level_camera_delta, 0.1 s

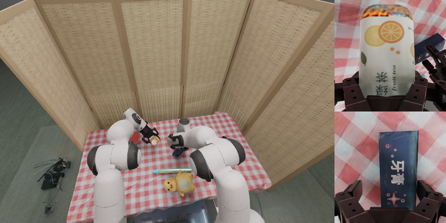R 97 1086 637, -2 100 2, 71 2 -70, 76. L -105 1012 648, 61 73 -30, 76 -43 49, 52. Camera 1131, -1 72 69, 100 1 0

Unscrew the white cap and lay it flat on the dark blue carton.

R505449492498500499501 L514493501488489492460
